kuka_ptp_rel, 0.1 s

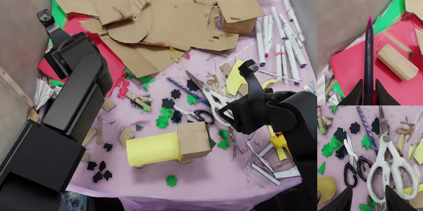R joints -31 24 27 -85 -50 4 74, 514 -147 90, 35 44 -83, 50 -83 -23, 40. L joints 54 -5 -41 43 39 62 -44, 663 250 83, 51 43 -74, 64 -77 1, 15. Camera 288 38 657, 38 -3 -92, -1 -100 3

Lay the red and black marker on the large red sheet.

R: PTP_REL {A1 -0.09, A2 0.12, A3 0.04, A4 -0.03, A5 0.09, A6 0.07, A7 0.06}
R: GRIP(41.8)
L: PTP_REL {A1 -0.06, A2 0.41, A3 0.80, A4 -1.29, A5 0.56, A6 -0.96, A7 1.67}
L: GRIP(11.7)
